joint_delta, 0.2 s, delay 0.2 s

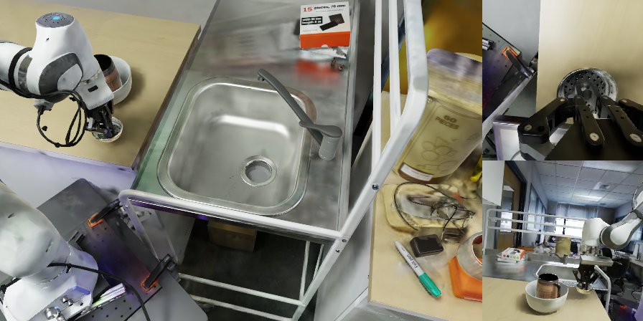R joints 12 -21 25 -160 14 140 76, 302 209 40, 1 0 -100, 79 62 1, 18. Camera 109 -500 809, 40 40 -82, 71 -71 0

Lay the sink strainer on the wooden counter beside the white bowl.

R491537512491495545506482
